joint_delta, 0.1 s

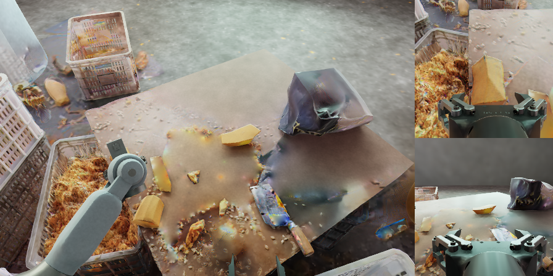R joints -103 78 33 129 9 -13 -4, 426 -202 166, 96 16 -23, 17 -99 1, 102. L joints 31 -83 -8 -72 -67 31 -77, 676 260 52, 51 40 -76, 63 -77 2, 97. Camera 187 -134 866, 63 13 -76, 20 -98 0

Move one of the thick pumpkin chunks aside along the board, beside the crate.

L481526534527475479509495
